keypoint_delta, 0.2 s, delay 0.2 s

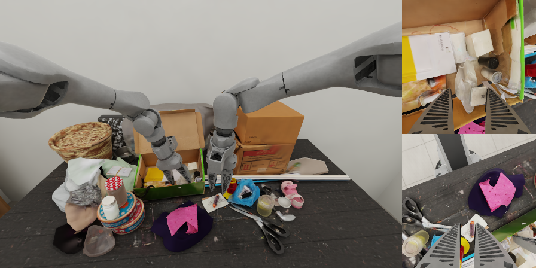R 68 491 429, -3 100 -6, -94 0 35, 31. L -87 562 533, 28 96 8, 95 -27 -15, 75. Base. Camera 649, 0 50 87, 100 -1 0

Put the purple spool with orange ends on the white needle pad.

R500500500504500499496500502 L501500500489503501510497498 B500500500
